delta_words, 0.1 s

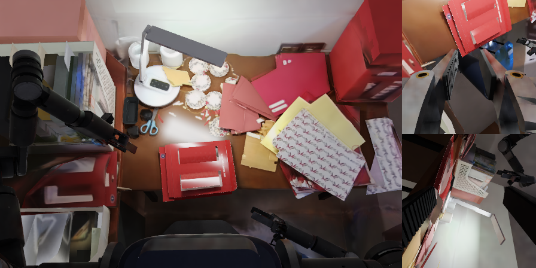R 164 1126 140, -89 -3 45, -12 -94 -31, 75. L -206 940 294, 45 89 -11, 85 -46 -25, 27. Camera 1205, 0 94 34, 100 0 0

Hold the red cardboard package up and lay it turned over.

R left 3 down 5 away 2 tipnear 3 cw 2 tipleft 2 L right 5 up 5 tipright 1 open 2
